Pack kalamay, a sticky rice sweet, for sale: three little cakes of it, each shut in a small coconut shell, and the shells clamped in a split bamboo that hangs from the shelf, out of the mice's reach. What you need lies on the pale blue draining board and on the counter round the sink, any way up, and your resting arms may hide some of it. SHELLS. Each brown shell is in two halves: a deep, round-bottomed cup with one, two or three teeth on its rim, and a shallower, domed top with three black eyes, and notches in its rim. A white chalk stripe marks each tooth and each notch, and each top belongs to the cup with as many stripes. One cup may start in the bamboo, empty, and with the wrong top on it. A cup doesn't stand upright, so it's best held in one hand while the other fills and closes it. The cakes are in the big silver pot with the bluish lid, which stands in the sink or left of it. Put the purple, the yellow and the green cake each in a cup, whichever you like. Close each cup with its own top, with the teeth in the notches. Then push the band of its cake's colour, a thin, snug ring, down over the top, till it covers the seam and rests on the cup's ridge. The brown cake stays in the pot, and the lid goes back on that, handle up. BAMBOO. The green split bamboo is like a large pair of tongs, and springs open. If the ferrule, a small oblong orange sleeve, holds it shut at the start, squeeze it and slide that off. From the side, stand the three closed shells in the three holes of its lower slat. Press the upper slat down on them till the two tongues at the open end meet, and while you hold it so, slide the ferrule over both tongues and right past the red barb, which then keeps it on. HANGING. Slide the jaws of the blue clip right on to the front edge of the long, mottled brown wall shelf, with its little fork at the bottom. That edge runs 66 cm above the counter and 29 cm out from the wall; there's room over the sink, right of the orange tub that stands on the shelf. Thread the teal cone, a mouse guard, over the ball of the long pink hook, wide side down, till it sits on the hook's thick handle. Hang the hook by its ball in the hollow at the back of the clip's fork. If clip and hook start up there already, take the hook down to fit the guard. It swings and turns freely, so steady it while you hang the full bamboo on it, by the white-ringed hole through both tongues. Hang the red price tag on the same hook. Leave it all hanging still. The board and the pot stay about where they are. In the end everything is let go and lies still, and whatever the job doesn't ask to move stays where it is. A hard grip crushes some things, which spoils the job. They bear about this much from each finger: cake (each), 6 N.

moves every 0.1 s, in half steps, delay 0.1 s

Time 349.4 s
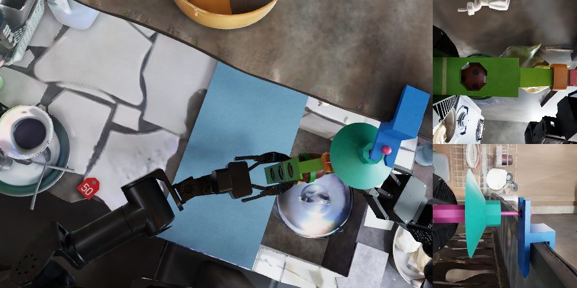C579 R577659269420474555557501582022e656729179 L572720267598498518518499402045e440722208

L501502498500500500518
L501504498500500500508
hold
hold
hold
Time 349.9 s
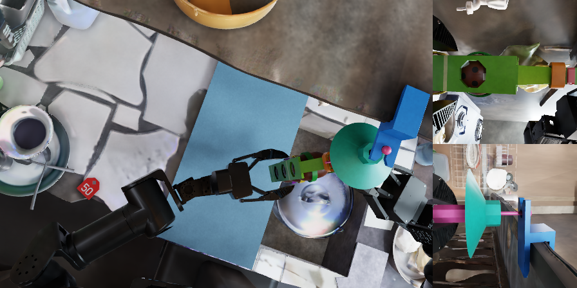C579 R577659269420474555557501582022e656729179 L572720266598498517517500402063e440722207

hold
L492502500
L484500498
L482500499
L482500497
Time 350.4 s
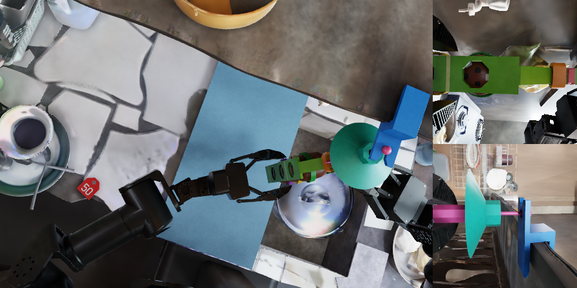C579 R577659269420474555557501582022e656729179 L570721266598498518518500402063e438721206

L484498498
L486498496
L488496497
L488498497
L488498497
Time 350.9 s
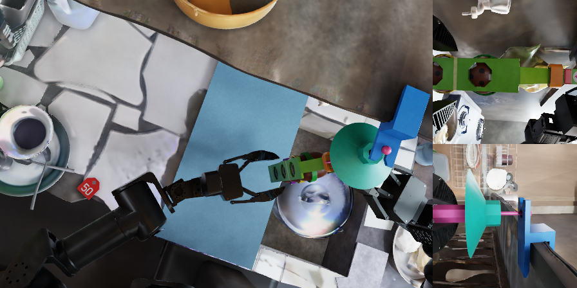C579 R577659269420474555557501582022e656729179 L566721265598498518518500402063e436718204

L490498497
L492496498
L492496498
L492496498
L494498498
